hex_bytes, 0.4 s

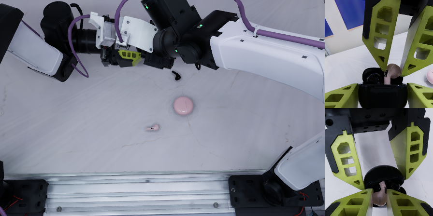R -32 571 409, -42 76 49, 23 -44 87, 15. L -50 590 428, 100 2 -3, -4 27 -96, 50. Camera 706, 0 91 41, 100 0 0

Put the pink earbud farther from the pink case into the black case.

7F67F6824800800800E1F80080080080B7FE804E8F
